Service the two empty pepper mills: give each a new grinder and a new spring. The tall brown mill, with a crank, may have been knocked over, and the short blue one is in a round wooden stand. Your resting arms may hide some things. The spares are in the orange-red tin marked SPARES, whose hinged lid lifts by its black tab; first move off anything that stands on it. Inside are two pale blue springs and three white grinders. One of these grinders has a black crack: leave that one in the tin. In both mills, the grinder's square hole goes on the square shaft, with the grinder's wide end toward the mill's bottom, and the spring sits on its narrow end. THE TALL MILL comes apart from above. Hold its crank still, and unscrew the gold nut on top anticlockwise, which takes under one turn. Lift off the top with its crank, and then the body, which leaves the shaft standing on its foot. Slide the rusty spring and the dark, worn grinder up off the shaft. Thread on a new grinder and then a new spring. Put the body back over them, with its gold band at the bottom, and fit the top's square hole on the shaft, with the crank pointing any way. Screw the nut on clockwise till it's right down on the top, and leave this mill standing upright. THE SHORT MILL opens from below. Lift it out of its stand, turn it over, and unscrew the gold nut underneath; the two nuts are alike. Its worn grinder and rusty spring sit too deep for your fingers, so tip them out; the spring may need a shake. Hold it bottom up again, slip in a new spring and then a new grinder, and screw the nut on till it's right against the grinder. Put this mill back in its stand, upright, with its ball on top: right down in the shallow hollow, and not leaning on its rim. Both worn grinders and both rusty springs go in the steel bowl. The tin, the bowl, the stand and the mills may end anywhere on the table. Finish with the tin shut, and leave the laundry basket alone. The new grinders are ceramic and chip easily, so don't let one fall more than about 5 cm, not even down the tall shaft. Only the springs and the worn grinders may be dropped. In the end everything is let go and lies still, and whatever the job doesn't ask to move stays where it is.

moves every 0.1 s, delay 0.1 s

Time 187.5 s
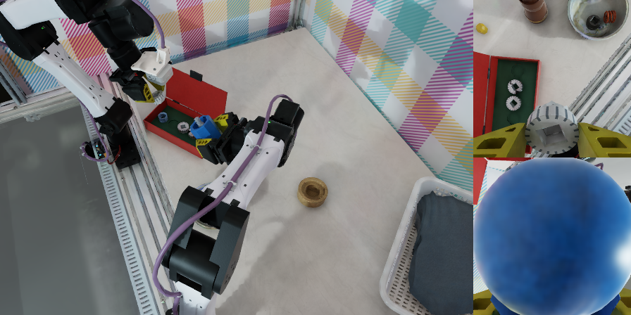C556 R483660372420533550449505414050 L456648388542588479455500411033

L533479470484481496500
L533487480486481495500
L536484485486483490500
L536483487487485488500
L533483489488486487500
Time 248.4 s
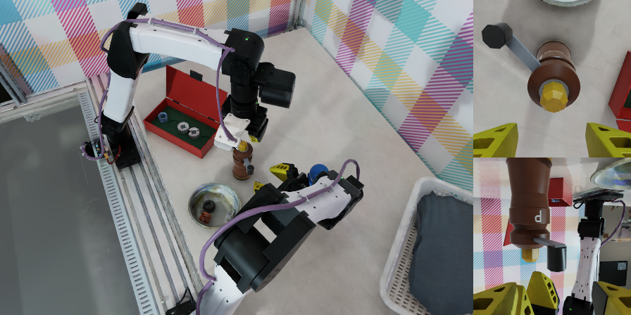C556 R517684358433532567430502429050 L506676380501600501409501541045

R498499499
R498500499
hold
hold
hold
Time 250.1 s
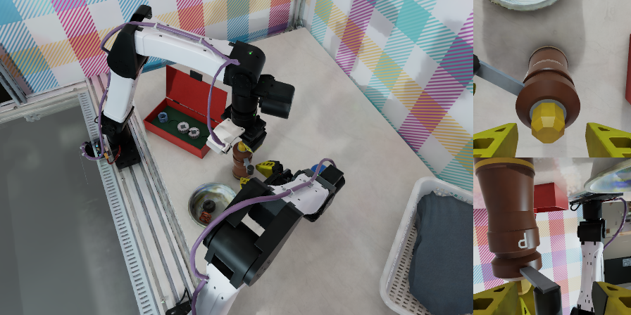C556 R509690364430531565430493429050 L505683381498600502424497565045

R499492507507500494500 L501505499499502497500
R498491506506500494500 L501503499499501497500
R500490504506500494500 L501499499499501496500
R501491503506501494500 L501498499499501497500
R502491502506501494500 L500497499499501497500
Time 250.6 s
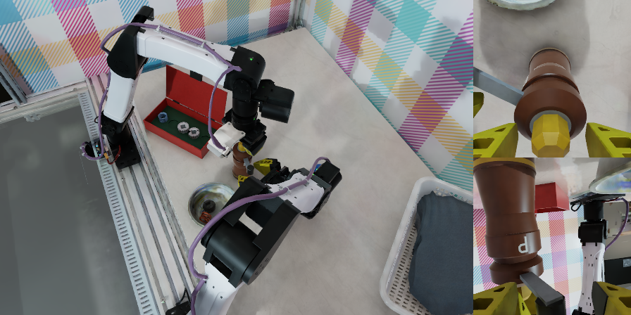C556 R507690366430531564430492429050 L505687381498600502425498566045

R502491501507501494500 L500495499499501497500
R502490502507500494500 L500495499499501497500
R502491502506500495500 L499495500499501497500
R502495502504500496500 L499495500
L499493500
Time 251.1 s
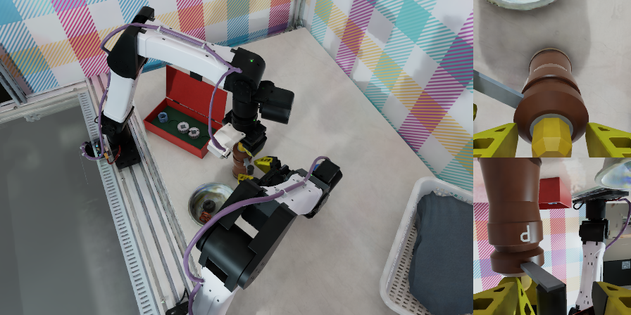C556 R508687366432531566430499429050 L506687380499600501425498567045

L500493500
L500494499
L500497499
hold
hold
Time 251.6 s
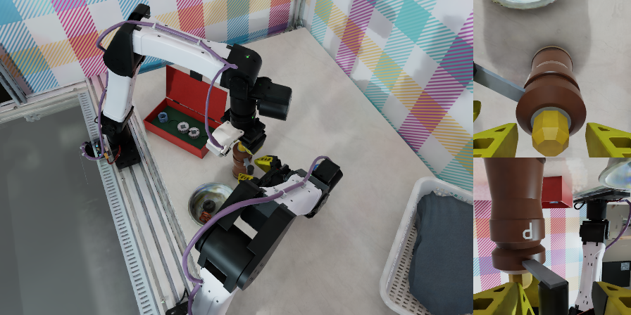C556 R508688366432531567430500429050 L505685381501600501426500567045

hold
R500500499500500500461 L500501500500500500471
R500500499500500500461 L500501500500500500471
R500500500500500500480 L500501500500500500485
R501500500500500500494 L499500500500500500494
R501500500500500500494 L499500500500500500494
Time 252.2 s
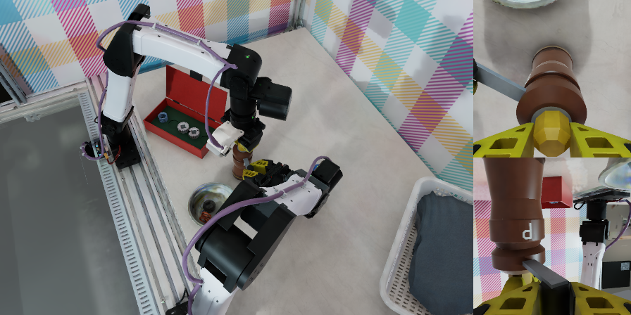C556 R508688366432531567430500429018 L506685380501600501426500567022

R501500500500500500494 L499500500500500501494
R501500500500500500504 L499500500500500501504
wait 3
L499500500500483501500
L499500500499467501500
L499500500499452501500
L498499500499445501500
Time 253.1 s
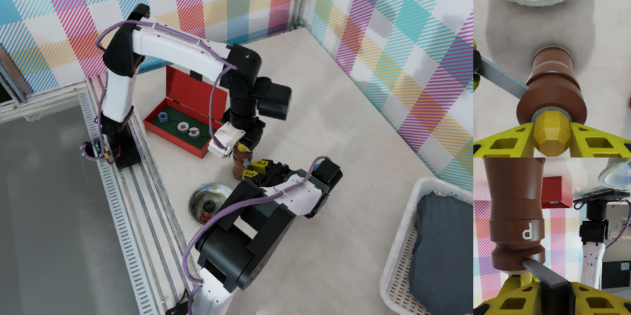C556 R508688366432531567430500429018 L506685380501600500414501551022

L498499501499441501500
L498499501499439501500
L498499500499437501500
L497499500499437501500
L497499500499437501500
